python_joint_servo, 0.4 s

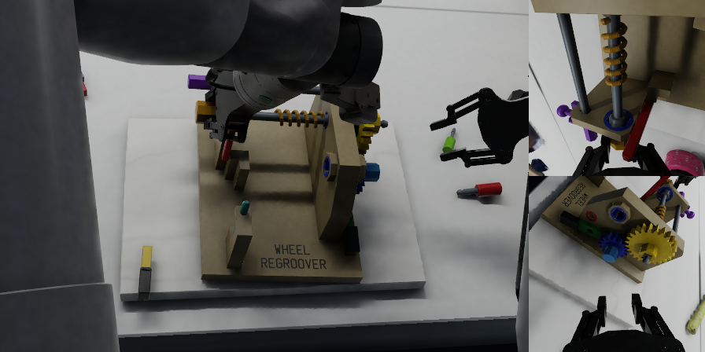R joints 81 50 -112 -57 37 -52 47, 486 -202 115, 6 81 -58, 77 33 54, 31. L joints -113 6 132 -89 -73 57 -11, 511 74 128, 44 17 -88, -90 5 -44, 24. Camera 2 203 750, 55 -23 -81, -12 -97 19
right.servo_j([1.414, 0.866, -1.962, -0.996, 0.651, -0.914, 0.829])
right.gripper.move(0.031)
left.servo_j([-1.978, 0.107, 2.300, -1.547, -1.275, 1.000, -0.194])
left.gripper.move(0.024)

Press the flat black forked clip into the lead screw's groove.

right.servo_j([1.497, 1.010, -1.869, -1.101, -0.156, -1.039, 0.643])
right.gripper.move(0.030)
left.gripper.move(0.000)
